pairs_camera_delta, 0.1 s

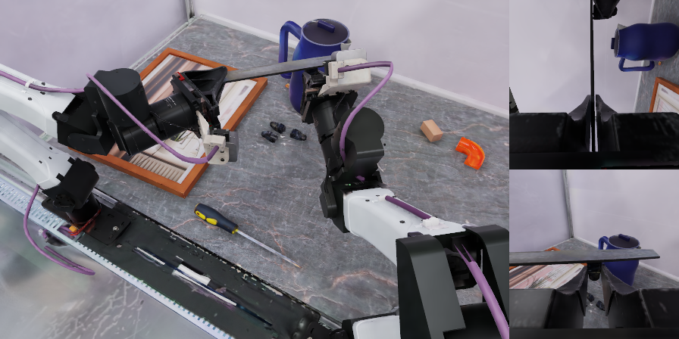R 100 -163 674, -17 -91 37, 98 -15 10, 18. L -52 -155 650, 82 -45 34, 1 62 79, 5. Camera 716, 0 -62 -78

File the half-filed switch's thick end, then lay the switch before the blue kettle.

R: position x=-20 y=+5 z=-3 rotation rx=+1.4 ry=+1.7 rz=-3.6 grip=-18 | L: grip=-5
